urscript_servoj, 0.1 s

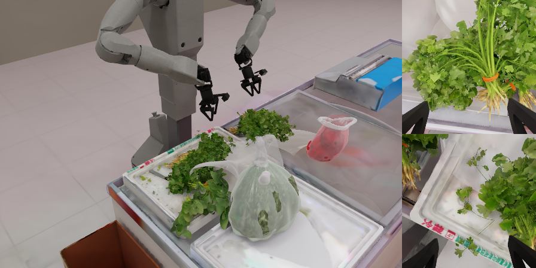R joints -66 -55 104 111 -103 -39 -41, 478 -160 170, 27 10 -96, 53 -85 6, 74. L joints 43 60 -88 -119 106 -9 -55, 459 181 168, 60 -6 -80, 19 -96 22, 80. Torso joints -37. Base. Camera 1556 -1196 1082, -62 55 -56, 67 75 0
servoj([-1.1565, -0.9514, 1.8082, 1.9417, -1.7964, -0.6804, -0.7175]) # right
rq_move(44) # right
servoj([0.7577, 1.0546, -1.5411, -2.0723, 1.8438, -0.1493, -0.9548]) # left
rq_move(29) # left
set_torso([-0.037])
set_base([0.000, 0.000, 0.0000])

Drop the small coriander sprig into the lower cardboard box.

servoj([-1.0974, -0.8583, 1.7639, 1.8597, -1.8478, -0.7935, -0.7937]) # right
rq_move(65) # right
servoj([0.7422, 1.0168, -1.5428, -2.0590, 1.8470, -0.1902, -0.9835]) # left
set_base([0.000, 0.000, 0.0003])
